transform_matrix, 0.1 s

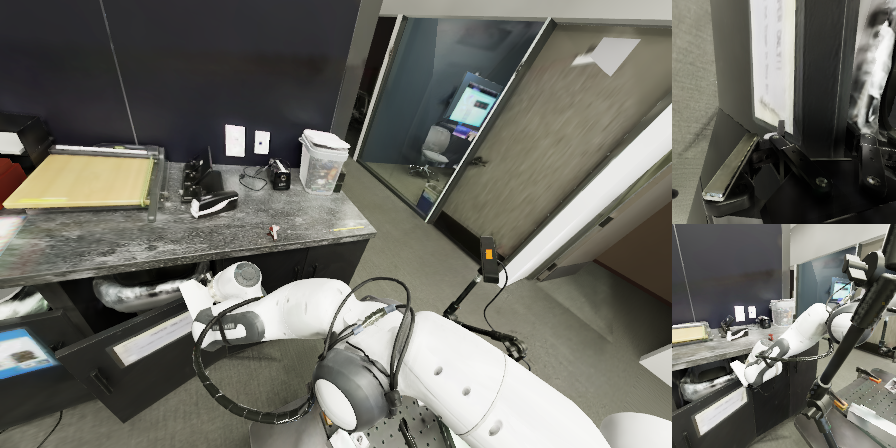R 747 403 -208, 47 32 -82, 76 33 56, 66. Camera 183 355 565, 68 -47 -57, -39 -88 25
matrix: -0.446 0.762 0.469 0.747 0.891 0.325 0.318 0.403 0.090 0.559 -0.824 -0.208; gripper: 0.066

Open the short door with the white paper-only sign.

matrix: -0.468 0.755 0.458 0.741 0.878 0.338 0.340 0.404 0.102 0.561 -0.821 -0.206
